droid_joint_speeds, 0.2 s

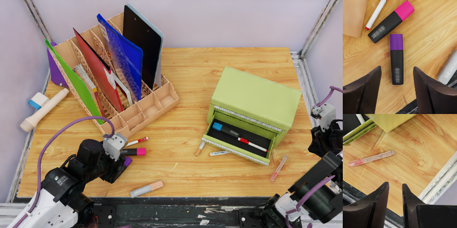R joints -50 81 66 -73 -36 -84, 207 -441 147, 47 35 -81, 59 -81 -1, 21. L joints -32 27 23 -40 2 5, 158 204 93, 59 -41 -69, -60 -80 -3, 46. Camera -167 7 972, 51 1 -86, 2 -100 -1

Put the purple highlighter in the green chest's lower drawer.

[0.00, 0.00, 0.00, 0.00, 0.00, 0.00, 0.76, 0.08, -0.02, -0.15, 0.12, 0.03, 0.03, 0.49]
